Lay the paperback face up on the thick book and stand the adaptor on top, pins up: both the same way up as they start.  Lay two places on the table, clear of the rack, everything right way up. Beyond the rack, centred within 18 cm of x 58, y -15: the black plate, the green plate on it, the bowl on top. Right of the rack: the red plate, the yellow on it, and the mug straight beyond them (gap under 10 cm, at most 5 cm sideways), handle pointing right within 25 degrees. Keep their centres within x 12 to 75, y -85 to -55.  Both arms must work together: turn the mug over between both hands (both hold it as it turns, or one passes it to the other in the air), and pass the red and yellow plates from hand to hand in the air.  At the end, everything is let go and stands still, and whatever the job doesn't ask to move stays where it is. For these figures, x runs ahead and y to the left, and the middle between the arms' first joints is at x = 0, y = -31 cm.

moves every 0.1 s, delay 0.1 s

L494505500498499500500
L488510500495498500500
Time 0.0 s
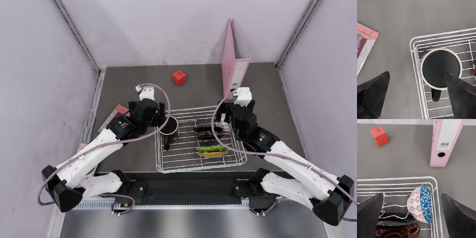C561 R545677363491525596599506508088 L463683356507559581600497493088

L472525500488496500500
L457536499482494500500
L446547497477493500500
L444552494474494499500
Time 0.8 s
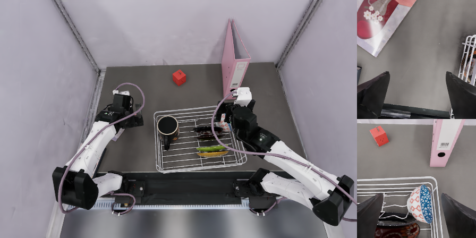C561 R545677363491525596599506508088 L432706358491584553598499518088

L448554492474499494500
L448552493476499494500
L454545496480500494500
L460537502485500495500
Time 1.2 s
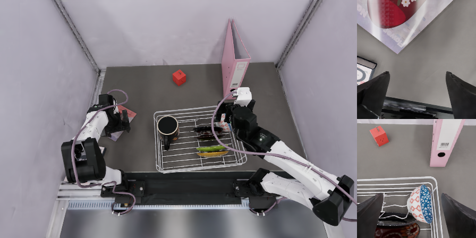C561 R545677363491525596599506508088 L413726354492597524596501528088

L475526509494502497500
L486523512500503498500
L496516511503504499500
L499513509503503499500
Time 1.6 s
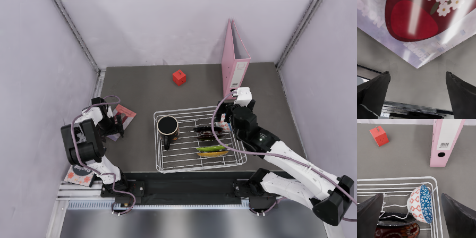C561 R545677363491525596599506508088 L404736353494599513595502530088

L502512505502503499500
L502511502
L502511501
L502510501
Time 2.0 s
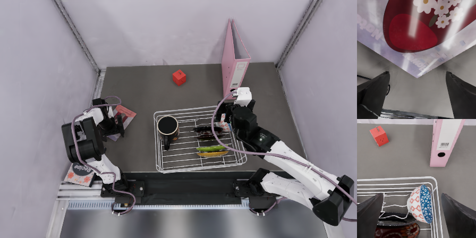C561 R545677363491525596599506508088 L404739355494599515596501529088

L502508501
L503506501
L502506500
L502506500
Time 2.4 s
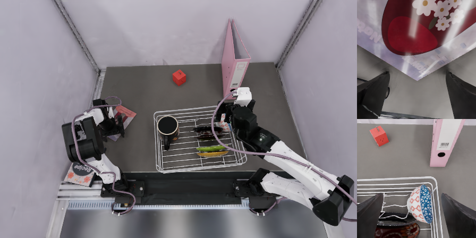C561 R545677363491525596599506508088 L404740355494599515596501528088

L502506500
L502506500
L502505500
L502505499
L501505499
L501505499
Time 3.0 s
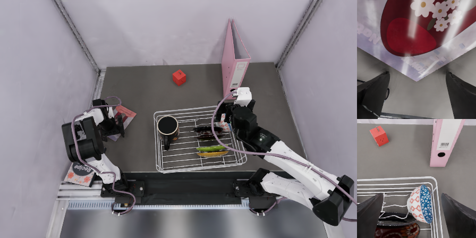C561 R545677363491525596599506508088 L404740355495599516596500528088

L501505499
L501505499
L501505499
L501502499
L501499499
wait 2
L500499502
L499499505
L497499510
L496499514
L494499518500501500500
L492499521501503500500
L490498522502505501500
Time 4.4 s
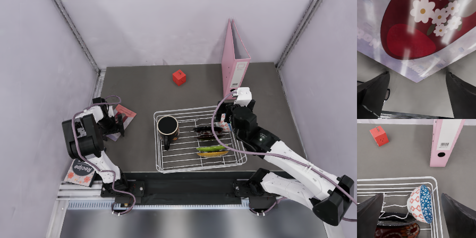C561 R545677363491525596599506508088 L403740357496599513596500527088

L488498523503507501500
L487498522503509501500
L486498522504509501500
L485498523504510501500
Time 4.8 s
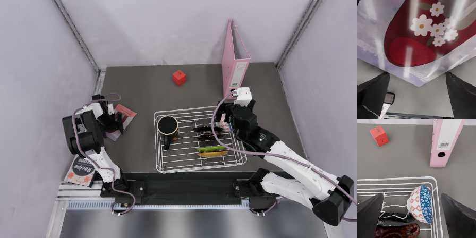C561 R545677363491525596599506508088 L402740360497599512598500522088

L485498522504510501500
L485498523504511501500
L485498523504511501500
L486498523504511501500
